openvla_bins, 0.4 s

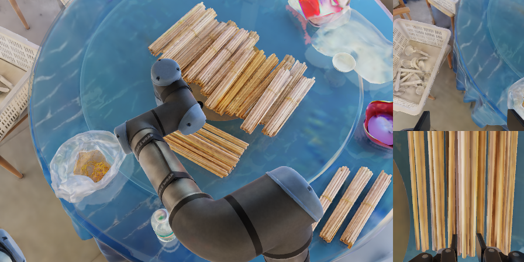R -75 -21 1312, 1 42 91, -50 79 -36, 25. L -625 -54 926, 7 -8 99, 98 18 -5, 88. Camera 1223, 0 -42 -91

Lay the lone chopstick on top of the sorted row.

128 112 93 128 128 128 251 128 128 128 128 128 128 255
